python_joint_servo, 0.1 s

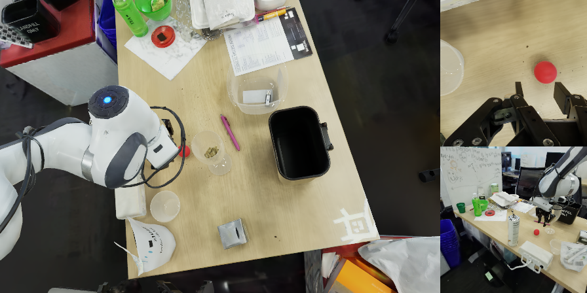R joints 20 31 -20 -119 25 147 74, 587 -11 122, 2 5 -100, 100 -7 2, 43. Camera 386 -284 825, 29 17 -94, 3 -99 -17
arm.servo_j([0.341, 0.545, -0.357, -2.082, 0.442, 2.565, 1.284])
arm.gripper.move(0.043)

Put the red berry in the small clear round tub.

arm.servo_j([0.337, 0.688, -0.345, -1.981, 0.465, 2.627, 1.330])
arm.gripper.move(0.066)
